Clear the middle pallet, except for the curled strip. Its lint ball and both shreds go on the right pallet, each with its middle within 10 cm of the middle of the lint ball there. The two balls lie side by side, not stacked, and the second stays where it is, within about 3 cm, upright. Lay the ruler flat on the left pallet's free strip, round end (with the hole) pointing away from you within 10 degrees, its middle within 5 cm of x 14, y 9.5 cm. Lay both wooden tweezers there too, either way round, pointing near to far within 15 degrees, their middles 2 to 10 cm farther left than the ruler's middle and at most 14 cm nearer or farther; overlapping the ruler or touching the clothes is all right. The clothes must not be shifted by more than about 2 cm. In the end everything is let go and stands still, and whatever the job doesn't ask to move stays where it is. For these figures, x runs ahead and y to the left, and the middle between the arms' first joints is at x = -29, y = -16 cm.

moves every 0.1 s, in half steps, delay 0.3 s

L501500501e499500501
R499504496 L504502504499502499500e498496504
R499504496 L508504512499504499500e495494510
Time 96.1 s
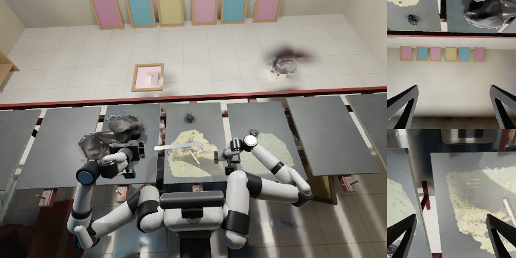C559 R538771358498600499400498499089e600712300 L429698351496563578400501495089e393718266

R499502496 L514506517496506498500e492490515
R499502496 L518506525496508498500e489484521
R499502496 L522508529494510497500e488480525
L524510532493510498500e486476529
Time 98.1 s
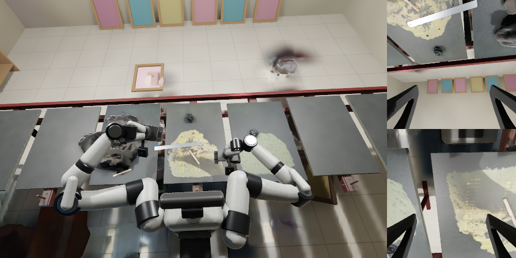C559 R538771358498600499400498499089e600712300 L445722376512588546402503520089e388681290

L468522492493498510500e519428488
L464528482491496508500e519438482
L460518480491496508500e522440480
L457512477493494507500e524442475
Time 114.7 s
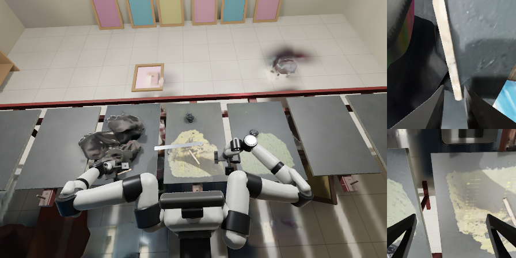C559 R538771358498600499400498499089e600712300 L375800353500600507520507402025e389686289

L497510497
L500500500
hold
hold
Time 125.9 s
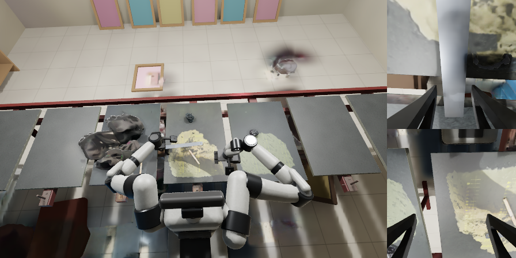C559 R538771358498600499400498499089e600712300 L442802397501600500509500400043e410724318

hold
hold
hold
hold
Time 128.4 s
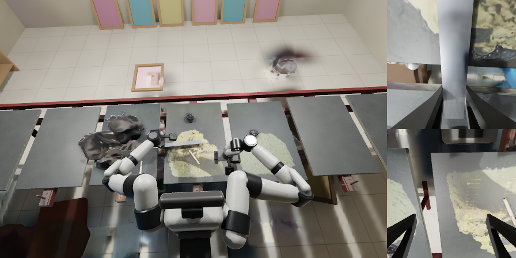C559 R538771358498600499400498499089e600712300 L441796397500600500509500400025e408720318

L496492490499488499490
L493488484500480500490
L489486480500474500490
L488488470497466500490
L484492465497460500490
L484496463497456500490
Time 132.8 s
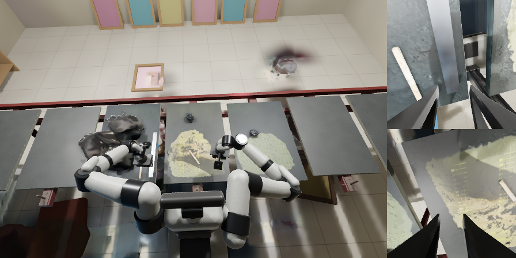C559 R523778372499600498404500530029e588724311 L428786362517599498595483473039e399683309

R398512593507548502500 L498488489504554507500
R394518583501546501500e397516569 L495486491505554509500
R395518581500546500500e393498570 L495486491505554509500
R396510591504546502500 L496484493505554506500
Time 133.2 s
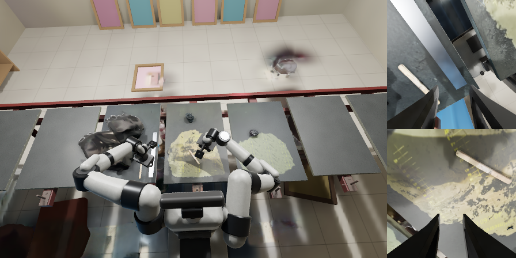C559 R508782387500600500418500558029e574731322 L429784362512599497581488442039e400679308

R392508590506544503500 L497484494505554506500
R395514576503540503500 L496484496505550506500
R401512570504538502500e371452549 L496484496504546507500
R420512561504530502500e388442541 L495488494504538507500
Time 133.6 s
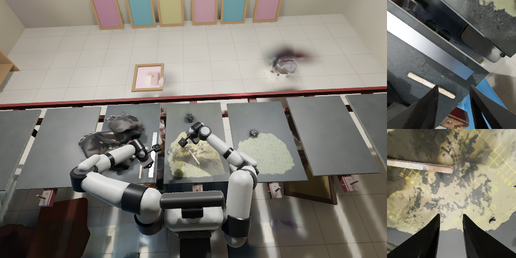C559 R491788403501600499442502582029e552731334 L428781360506600497553495415039e401674306

R435510547504520502500 L497490494504532504500
R454514524503510503500 L499494493501522501500
R474518508 L496496493500514503500
R490510504 L497498494499508501500
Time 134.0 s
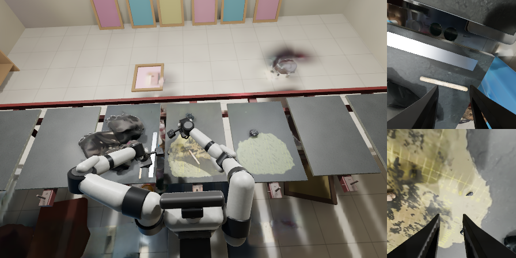C559 R478793415502600500462501592029e531726341 L428779360501600500527500404039e402670303

R494504503 L499502493
R491498503 L499502493
R491496503 L497502494
R494496503 L497502494
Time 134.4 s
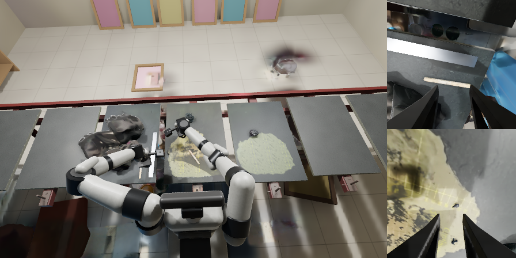C559 R476796416502600500464501593029e524723342 L428778360501600501521500402039e402668302

R494496503 L497502494
R494498503 L499502496
R496498501
R497498500
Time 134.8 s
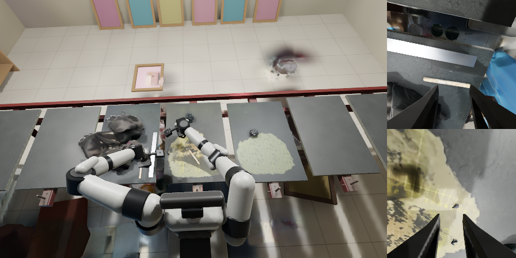C559 R475796416502600500463501593029e524723342 L427778360500600500521500402039e402668302

R500500500
hold
hold
R499504499
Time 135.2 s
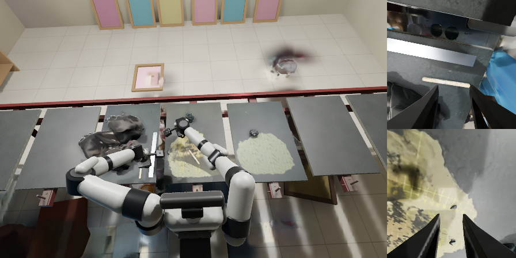C559 R475795416501600500463500593029e523723342 L427778359500600500521500402039e402668302

R496508498
R494510500
R493508498
R493508498
R493508498
R493510498
R492508497500502503500e490486504
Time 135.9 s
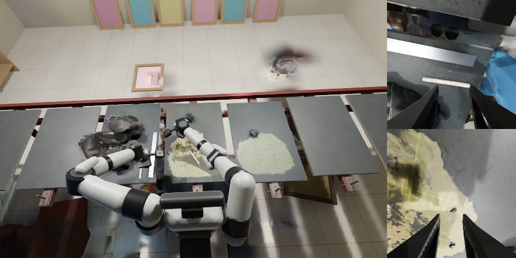C559 R474797416501600501463500593029e522722342 L427778359500600500521500402039e402668302

R493506498e493486504
R500504500
R503500506
R500502503
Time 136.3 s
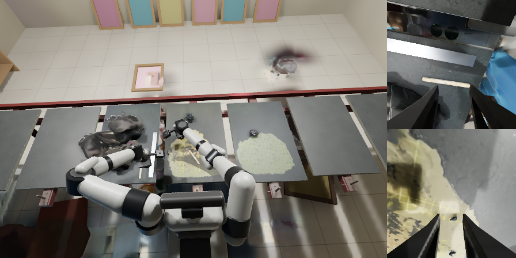C559 R472800415500600500463500593029e520721342 L427778359500600500521500402039e402668302

R499502501
R499504501
R499504501
R499504501
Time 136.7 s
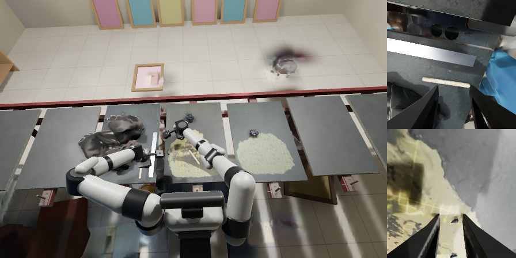C559 R473800415500600500464500593029e520721342 L427778359500600500521500402039e402668302

R497504500
R497506500
R500500500
R500500500
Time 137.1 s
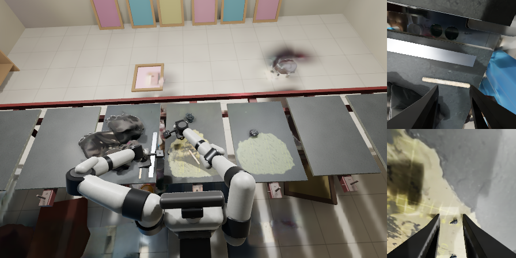C559 R473801416500600500464500593029e519720342 L427778359500600500521500402039e402668302

hold
R504504499
R504504499
R506500500
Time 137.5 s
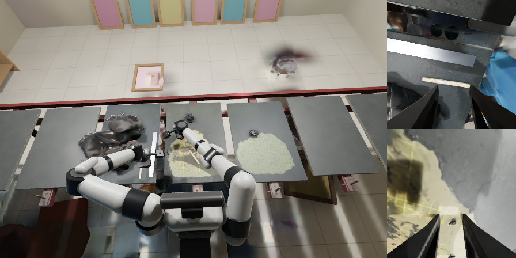C559 R472801416500600501463500593029e519720342 L427778359500600500521500402039e402668302

R508500503
R513502502499502499477
R507502502499500499477
R506502500499500499489
R504504499
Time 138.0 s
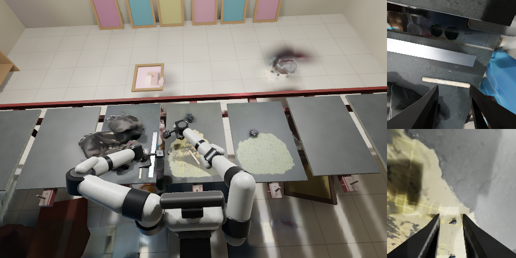C559 R473801416500600501463499593017e519720342 L427778359500600500521500402039e402668302

R504502499
R506502500
R501492501
R501486499
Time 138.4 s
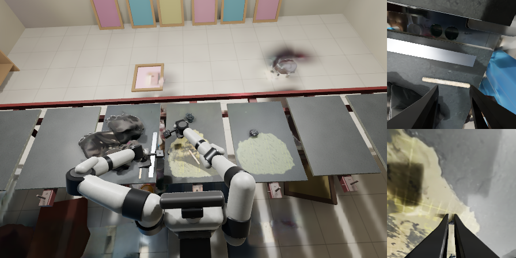C559 R473801416500600500464500593007e519720342 L427778359500600500521500402039e402668302

R501474499
R506466500
R504474502
R503490500
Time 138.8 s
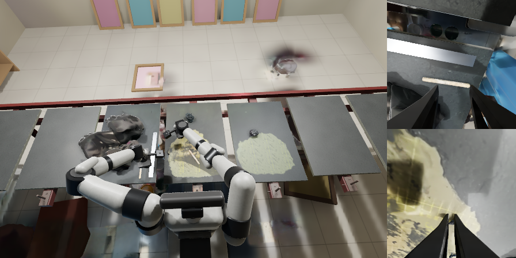C559 R473799415501600500463500593007e520720342 L427778359500600500521500402039e402668302

R502500496
R502502496
R502500496
R499500496
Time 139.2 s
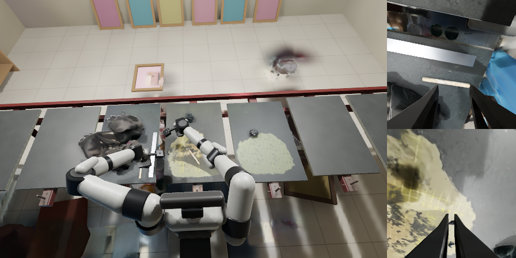C559 R474796416501600500463500593007e522720343 L427778359500600500521500402039e402668302

R502502496
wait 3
R513490499
R526482498
R557480499500504500500
R578482499
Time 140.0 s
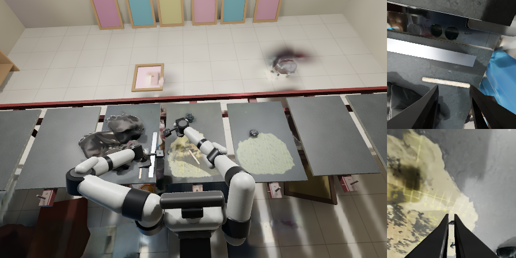C559 R474795415500600499463501593007e525721343 L427778359500600500521500402039e402668302

R608488498501508499500
R626496495500510497500e611490490
R643502492500512497500e614480484
R649504495502512496500
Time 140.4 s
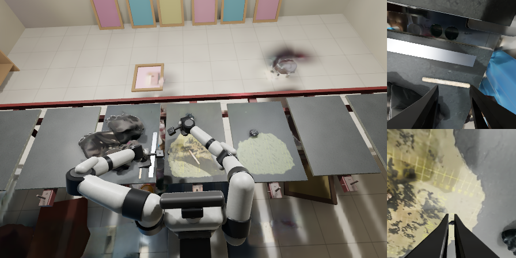C559 R486790415499600501465499594007e539722341 L427778359500600500521500402039e402668302

R650498503504514499500
R642498499503514500500
R643502495503512500500
R642508491501510499500
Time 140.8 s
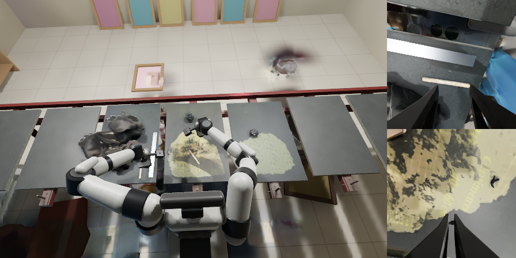C559 R513790412500600499473501596007e560720337 L427778359500600500521500402039e402668302

R642504494501510499500e569472463
R640500495503512500500e562470464
R640498495504512499500
R643496498504512499500
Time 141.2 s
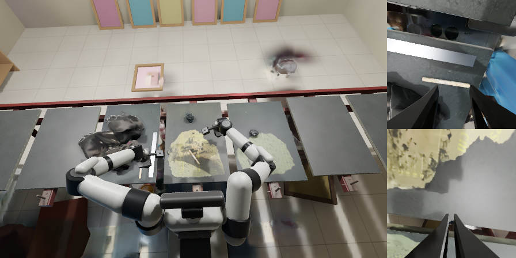C559 R540791410500600498481502598007e575717330 L427778359500600500521500402039e402668302

R639504491503510500500
R638504492503510500500
R642506491501512499500
R636508491501512499500
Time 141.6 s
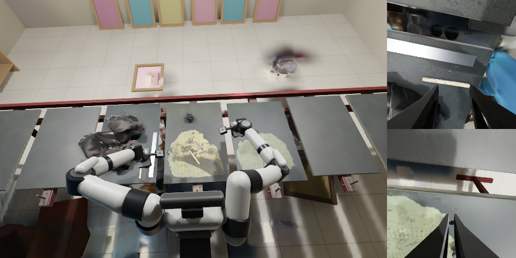C559 R566789409500600500488500599007e584712324 L427778359500600500521500402039e402668302

R606524494503508500500
R582540494501506501500
R543552499
R504556504
